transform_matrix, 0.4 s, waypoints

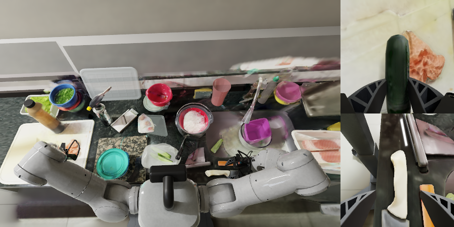R 171 -340 75, 2 58 -82, 100 -2 1, 63. L 275 609 79, 27 23 -93, 96 -4 27, 33. Camera -86 -5 1136, 52 -1 -85, -2 -100 0
right matrix: 0.013 1.000 0.016 0.171 0.816 -0.020 0.577 -0.340 0.577 0.005 -0.816 0.075; gripper: 0.063
left matrix: -0.022 0.962 0.274 0.275 0.972 -0.044 0.232 0.609 0.235 0.271 -0.933 0.079; gripper: 0.033

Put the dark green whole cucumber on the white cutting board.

right matrix: 0.013 1.000 0.016 0.171 0.816 -0.020 0.577 -0.340 0.578 0.005 -0.816 0.075; gripper: 0.064
left matrix: -0.115 0.960 0.254 0.233 0.967 0.049 0.251 0.635 0.229 0.275 -0.934 0.053; gripper: 0.000
